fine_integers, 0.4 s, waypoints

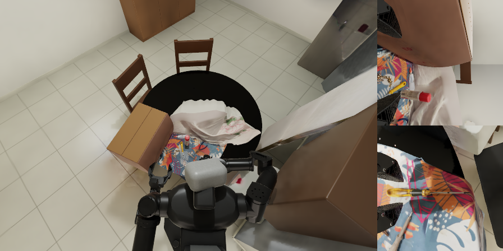R 326 -63 32, 27 -7 -96, 23 97 0, 37. L 271 242 200, 96 -11 -25, -11 -99 -1, 92. Camera -36 59 1340, 46 1 -89, 2 -100 0
32551,-6275,3157,3247,28439,-509,3700,27097,24162,20016,24344,-1462,18844,9240

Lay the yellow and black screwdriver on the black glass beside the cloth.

33030,-6445,1638,3269,28486,-529,484,27097,24162,20016,24344,-1462,18844,9240
